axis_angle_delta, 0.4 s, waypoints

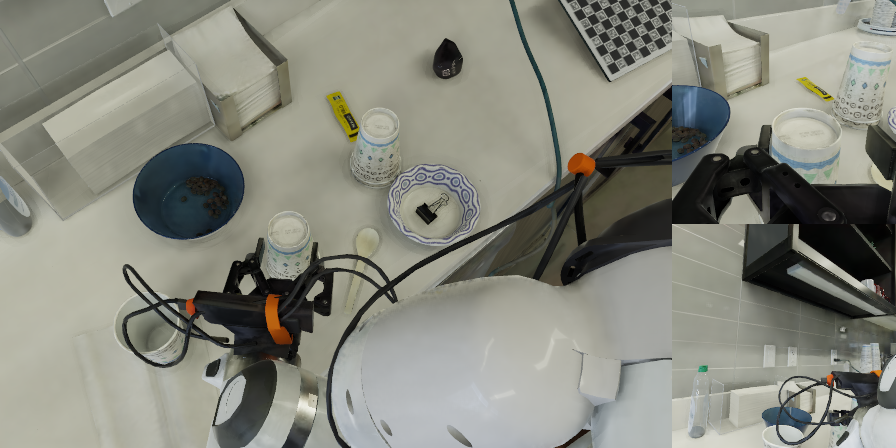R 472 64 126, 68 -70 -22, -71 -70 3, 73. Camera 165 233 882, 34 -29 -89, -64 -77 0

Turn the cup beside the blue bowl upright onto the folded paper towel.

position: 3.5 -2.5 -1.8; rotation: 0.66 -0.63 0.42 1.9; gripper: 7.3
